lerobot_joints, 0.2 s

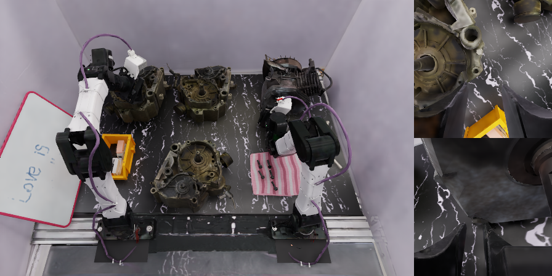R joints 12 117 41 62 13 18, 485 -240 41, 97 -4 -23, -9 -97 -22, 22. L joints 5 108 104 -54 28 37, 453 288 200, 52 -42 -74, -63 -77 0, 40. Camera -183 18 949, 51 0 -86, 0 -100 0
{"right_j1.pos": 11.6, "right_j2.pos": 117.0, "right_j3.pos": 40.9, "right_j4.pos": 61.9, "right_j5.pos": 12.9, "right_j6.pos": 17.5, "right_grip.pos": 25, "left_j1.pos": 5.2, "left_j2.pos": 107.7, "left_j3.pos": 104.5, "left_j4.pos": -54.4, "left_j5.pos": 27.7, "left_j6.pos": 37.3, "left_grip.pos": 47}

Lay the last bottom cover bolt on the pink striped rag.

{"right_j1.pos": 11.2, "right_j2.pos": 118.7, "right_j3.pos": 43.3, "right_j4.pos": 60.2, "right_j5.pos": 12.4, "right_j6.pos": 17.2, "right_grip.pos": 25, "left_j1.pos": 5.2, "left_j2.pos": 107.7, "left_j3.pos": 104.5, "left_j4.pos": -54.4, "left_j5.pos": 27.7, "left_j6.pos": 37.3, "left_grip.pos": 47}
